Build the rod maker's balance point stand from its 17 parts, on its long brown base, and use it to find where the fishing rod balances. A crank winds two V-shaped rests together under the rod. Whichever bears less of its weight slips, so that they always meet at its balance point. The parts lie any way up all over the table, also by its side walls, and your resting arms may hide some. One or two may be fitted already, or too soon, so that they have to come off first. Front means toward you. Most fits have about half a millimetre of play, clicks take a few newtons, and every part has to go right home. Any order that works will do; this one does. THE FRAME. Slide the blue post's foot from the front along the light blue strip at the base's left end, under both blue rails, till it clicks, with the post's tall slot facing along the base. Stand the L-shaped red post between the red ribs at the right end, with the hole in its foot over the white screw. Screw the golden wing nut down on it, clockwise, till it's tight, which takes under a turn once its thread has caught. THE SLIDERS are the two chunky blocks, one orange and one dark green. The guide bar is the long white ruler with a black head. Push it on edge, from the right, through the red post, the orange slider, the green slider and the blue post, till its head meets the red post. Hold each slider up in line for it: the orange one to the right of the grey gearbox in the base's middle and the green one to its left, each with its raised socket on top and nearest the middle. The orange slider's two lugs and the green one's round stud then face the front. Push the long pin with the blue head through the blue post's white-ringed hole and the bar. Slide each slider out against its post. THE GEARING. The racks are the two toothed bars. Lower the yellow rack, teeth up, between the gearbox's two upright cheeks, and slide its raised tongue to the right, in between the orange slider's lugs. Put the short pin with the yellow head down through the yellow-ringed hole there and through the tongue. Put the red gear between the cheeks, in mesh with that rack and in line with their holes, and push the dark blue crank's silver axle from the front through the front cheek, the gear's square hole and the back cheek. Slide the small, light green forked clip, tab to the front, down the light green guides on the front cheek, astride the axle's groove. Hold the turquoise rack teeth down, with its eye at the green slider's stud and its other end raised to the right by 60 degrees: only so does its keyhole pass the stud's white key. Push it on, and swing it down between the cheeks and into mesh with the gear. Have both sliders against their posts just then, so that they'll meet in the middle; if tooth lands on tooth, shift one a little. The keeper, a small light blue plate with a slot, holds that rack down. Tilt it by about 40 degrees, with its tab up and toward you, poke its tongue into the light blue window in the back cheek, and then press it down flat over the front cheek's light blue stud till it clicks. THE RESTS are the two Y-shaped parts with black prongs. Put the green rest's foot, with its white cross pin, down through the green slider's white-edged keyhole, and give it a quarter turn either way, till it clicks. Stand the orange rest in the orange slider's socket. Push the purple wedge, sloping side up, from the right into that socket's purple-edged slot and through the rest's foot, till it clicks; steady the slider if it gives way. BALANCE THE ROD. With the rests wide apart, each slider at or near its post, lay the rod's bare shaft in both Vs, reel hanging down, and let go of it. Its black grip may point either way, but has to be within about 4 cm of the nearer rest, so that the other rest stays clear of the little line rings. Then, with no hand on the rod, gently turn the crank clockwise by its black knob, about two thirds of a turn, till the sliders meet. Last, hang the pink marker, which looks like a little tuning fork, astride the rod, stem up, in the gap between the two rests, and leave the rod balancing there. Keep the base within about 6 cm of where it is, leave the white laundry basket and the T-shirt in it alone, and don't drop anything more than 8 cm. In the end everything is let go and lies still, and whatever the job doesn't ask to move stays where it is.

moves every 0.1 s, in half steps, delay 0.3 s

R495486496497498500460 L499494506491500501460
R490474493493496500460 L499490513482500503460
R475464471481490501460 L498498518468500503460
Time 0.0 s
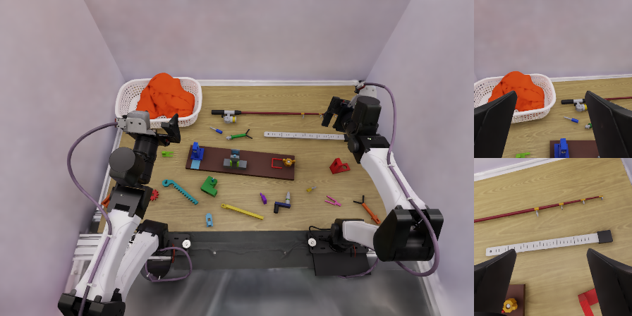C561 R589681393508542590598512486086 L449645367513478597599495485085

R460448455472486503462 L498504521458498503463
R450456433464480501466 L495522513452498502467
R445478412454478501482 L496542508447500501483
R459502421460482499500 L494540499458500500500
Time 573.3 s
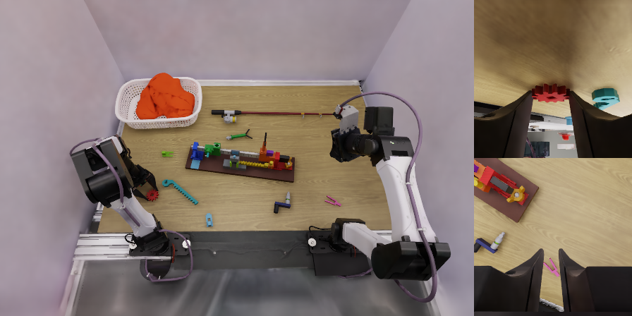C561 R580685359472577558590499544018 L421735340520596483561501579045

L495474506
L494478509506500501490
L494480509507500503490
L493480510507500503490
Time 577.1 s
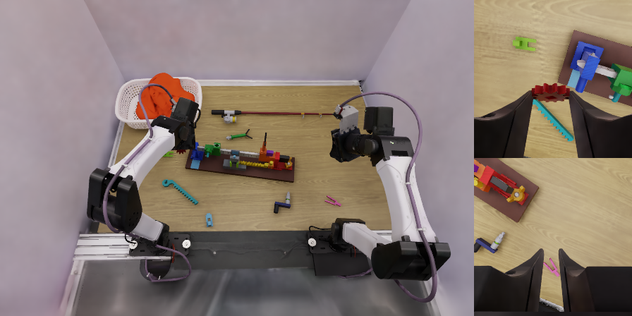C561 R580685359472577558590499544018 L452703376481582553598515513045

L573460537549510500490
L575458533551508496490
L572458529550508494490
L578458520551508488490
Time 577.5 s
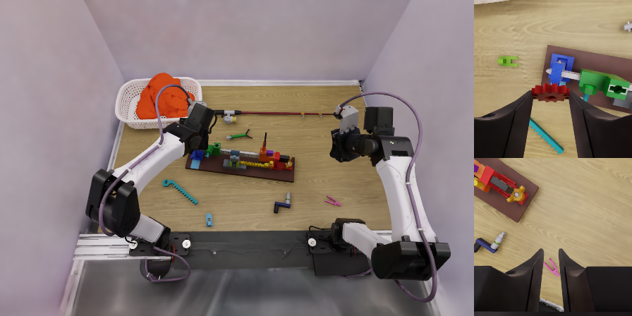C561 R580685359472577558590499544018 L465700379486572568599516503045

L580458516551506486490
L581458511550506484490
L583460502550506481490
L581462496550504477490
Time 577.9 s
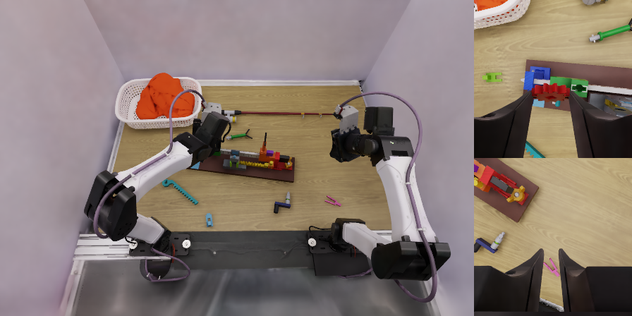C561 R580685359472577558590499544018 L478698378495560580599515495045

L576466490549502475490
L553464499540498477490
L540472501534496476490
L530482501530494476490
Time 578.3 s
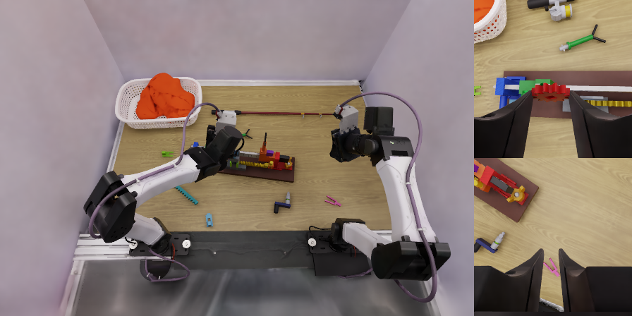C561 R580685359472577558590499544018 L491697374506547588598512487045

L527494496528494477490
L526496491525496480490
L524494495523496481490
L515490504520494483490
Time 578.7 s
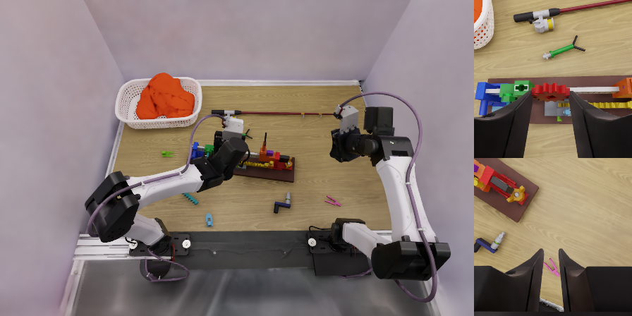C561 R580685359472577558590499544018 L497697372510538592599508486045

L509496506517492486490
L505504507514492488490
L502514503510494490490
L501520502509494491490
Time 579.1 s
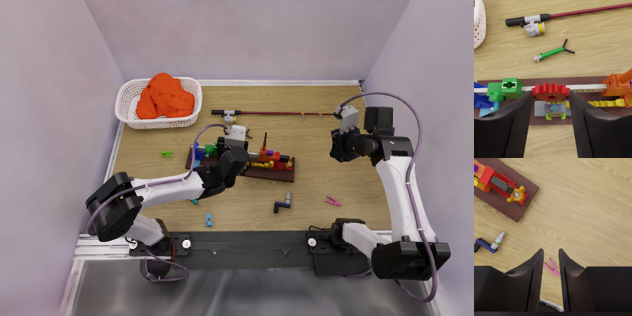C561 R580685359472577558590499544018 L500696371514531594599503485045

L501518502509494491490
L501512502509494491490
L501506504509494491490
L499502506509494491490
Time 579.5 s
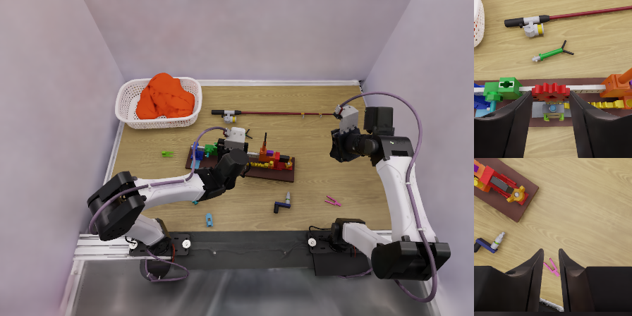C561 R580685359472577558590499544018 L500698370514530594599503485045

L499500506507494493490
L498502504508494494490
L498504504507494495490
L498502504507494495490
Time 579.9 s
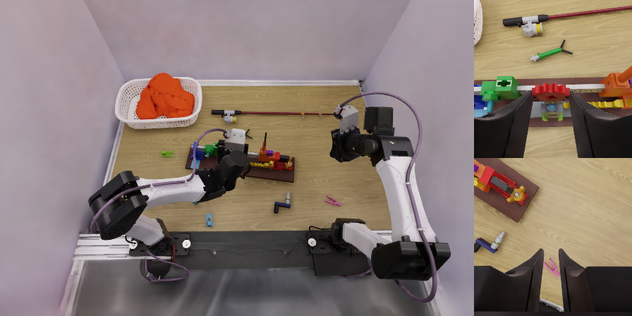C561 R580685359472577558590499544018 L501699370514529595599502485045

L502496503505496494490
L503490505505498494490
L504490502504500495490
L503496500
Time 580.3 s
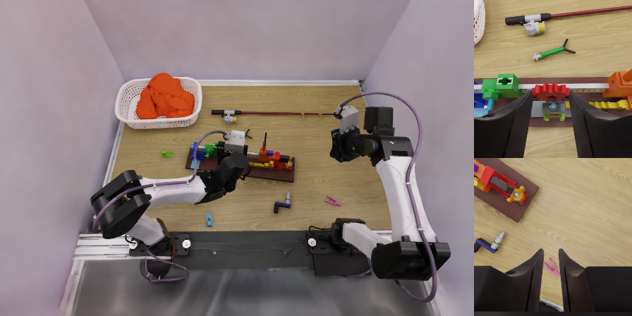C561 R580685359472577558590499544018 L500701370512528595599503487045

hold
hold
hold
L500506497
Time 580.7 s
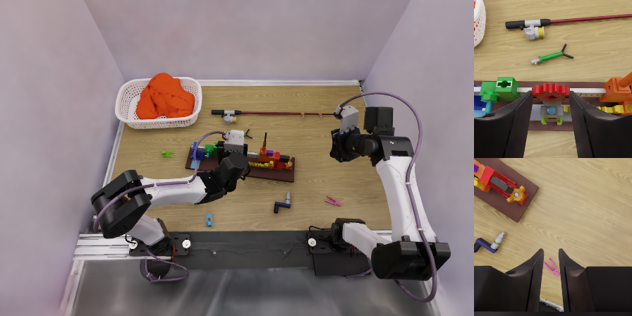C561 R580685359472577558590499544018 L500699371512526596599500487045

L500508497
L500512497
L502512499
L503510500
L503506500
hold
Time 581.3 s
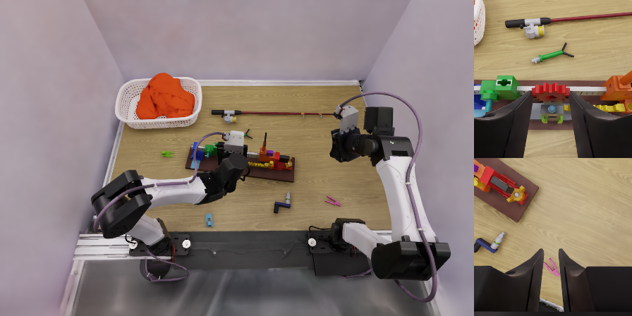C561 R580685359472577558590499544018 L500700371512526596599500487045

hold
hold
hold
L500506500
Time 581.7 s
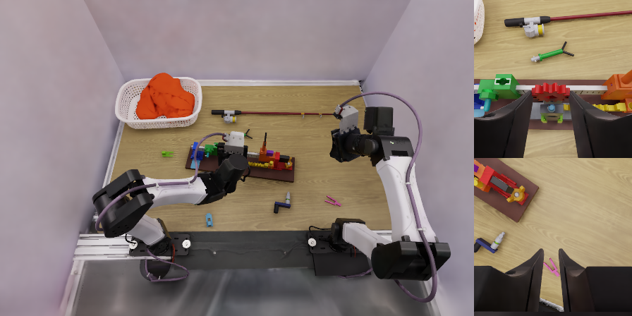C561 R580685359472577558590499544018 L500701371512526596599500487045

L500510500
L500516500
L500518500
L500514500
L500512500
L500514500500502500490
L500512500
